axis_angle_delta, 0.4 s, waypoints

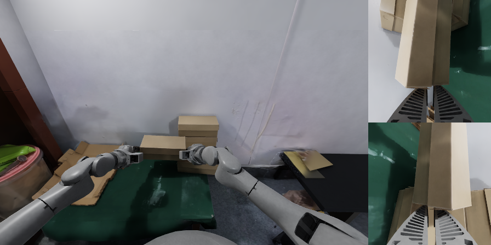R 688 9 136, 73 32 -61, 64 2 77, 14. L 685 272 154, 83 -19 -52, -53 -3 -84, 14. Base. Camera 33 26 714, 87 0 -49, 0 -100 0

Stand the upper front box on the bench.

right position: 1.0 7.7 -3.5; gripper: 1.4
left position: -0.9 7.6 -4.5; rotation: 0.28 0.14 0.95 2.1; gripper: 1.4
base: 0.0 0.0 0.0
